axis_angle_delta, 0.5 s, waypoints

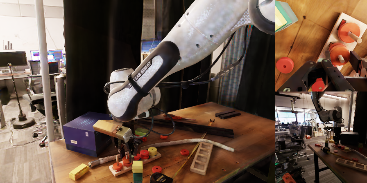R 600 97 40, 0 -1 -100, 98 21 0, 35. Camera 121 479 461, 71 -66 -25, -69 -73 -3

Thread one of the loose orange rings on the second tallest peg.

position: -0.5 0.2 -0.3; rotation: 1.00 -0.09 0.03 0.8; gripper: 0.0
